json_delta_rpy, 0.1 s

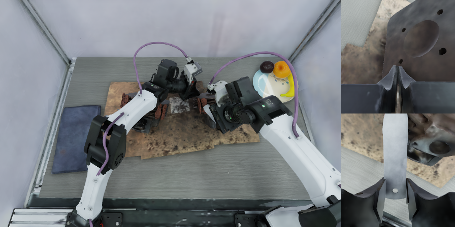R 323 -153 178, 37 26 -89, 54 -84 -1, 32. L 493 -83 119, 25 -89 -38, -92 -34 20, 0. Camera 38 21 842, 44 1 -90, 1 -100 -1

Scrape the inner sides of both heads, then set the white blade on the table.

{"right": {"position": {"x": 0.5, "y": 4.5, "z": 0.5}, "rotation": {"roll": -1.2, "pitch": -0.5, "yaw": -1.2}, "grip": 0.00}, "left": {"position": {"x": 0.2, "y": -0.2, "z": 0.3}}}
